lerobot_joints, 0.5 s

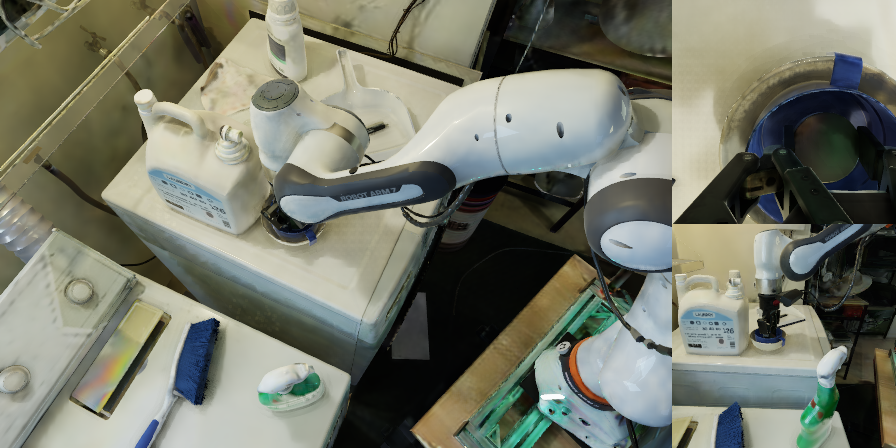R joints 1 22 22 -101 -8 122 23, 596 238 175, -4 2 -100, -5 100 2, 49. Camera 222 453 969, 35 -30 -89, -65 -76 0
{"j1.pos": 1.2, "j2.pos": 22.4, "j3.pos": 22.4, "j4.pos": -101.4, "j5.pos": -7.8, "j6.pos": 121.6, "j7.pos": 22.8, "grip.pos": 56}

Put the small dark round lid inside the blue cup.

{"j1.pos": 2.3, "j2.pos": 24.7, "j3.pos": 21.5, "j4.pos": -98.9, "j5.pos": -9.9, "j6.pos": 120.8, "j7.pos": 24.4, "grip.pos": 73}
